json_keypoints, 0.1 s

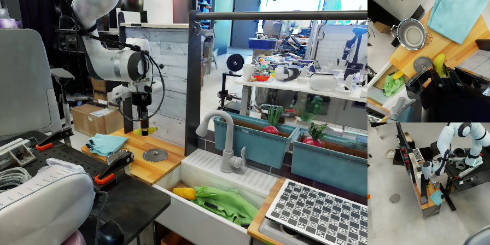R 615 95 81, 0 0 -100, 62 78 0, 24. Camera 18 -554 497, 73 56 -40, 61 -80 0
{"arm": {"points": [615.1, 95.9, 201.2, 601.5, 78.1, 81.2, 629.1, 112.9, 81.2]}}

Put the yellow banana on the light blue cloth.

{"arm": {"points": [614.8, 94.9, 200.5, 607.9, 86.6, 80.5, 620.3, 102.3, 80.4]}}
